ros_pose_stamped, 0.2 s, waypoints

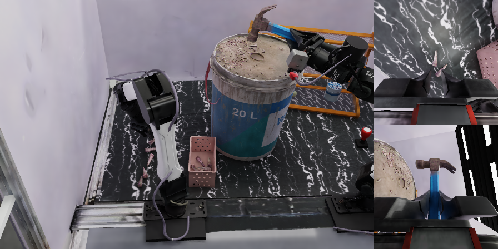R 231 -38 491, 64 74 22, -7 -22 97, 25. L 321 395 54, 38 -38 -85, -54 -83 13, 31. Camera -738 297 997, 76 -3 -65, -4 -100 0
right_pose: {position: {x: 0.2307, y: -0.0376, z: 0.4912}, orientation: {x: 0.245, y: 0.576, z: 0.742, w: 0.238}}
right_gripper: {position: 0.0246}
left_pose: {position: {x: 0.3211, y: 0.3955, z: 0.0544}, orientation: {x: 0.926, y: -0.256, z: 0.241, w: 0.136}}
left_gripper: {position: 0.0313}

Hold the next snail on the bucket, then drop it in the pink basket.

right_pose: {position: {x: 0.2307, y: -0.0377, z: 0.4913}, orientation: {x: 0.245, y: 0.576, z: 0.743, w: 0.238}}
right_gripper: {position: 0.0000}
left_pose: {position: {x: 0.3222, y: 0.3937, z: 0.0507}, orientation: {x: 0.922, y: -0.269, z: 0.245, w: 0.134}}
left_gripper: {position: 0.0318}
